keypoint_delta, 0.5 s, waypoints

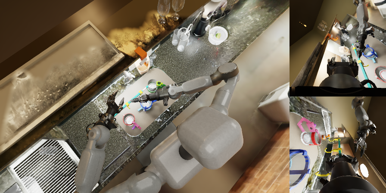R -93 1062 288, -98 -1 -21, 1 -100 1, 12. L -146 934 293, 27 42 87, 44 75 -50, 67. Camera 1272, 0 96 29, 100 0 0

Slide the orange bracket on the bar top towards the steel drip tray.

R500500500500488500500512500 L592478589454444560514393492
